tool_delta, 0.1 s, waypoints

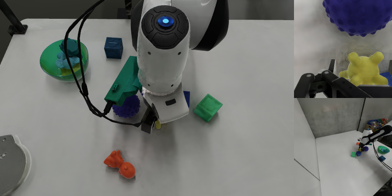R 29 531 214, 0 100 0, 41 0 91, 87. Camera 556, 0 89 46, 100 0 0

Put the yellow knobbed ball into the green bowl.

R500501499500500498461
